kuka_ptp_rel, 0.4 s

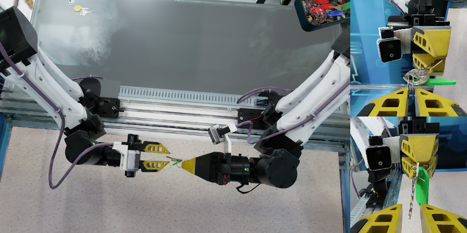R joints 35 71 16 57 -56 3, 156 -21 199, -3 100 2, 100 3 -4, 15. L joints -32 63 23 41 57 88, 172 30 234, 2 -100 -1, -2 1 -100, 5. Camera 168 4 752, -20 -2 -98, -8 100 0

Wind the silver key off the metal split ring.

R: PTP_REL {A1 -0.07, A2 0.01, A3 0.12, A4 -0.33, A5 0.59, A6 0.06}
R: GRIP(0.0)
L: PTP_REL {A1 -0.03, A2 0.24, A3 0.00, A4 0.19, A5 -0.39, A6 -0.04}
L: GRIP(0.0)
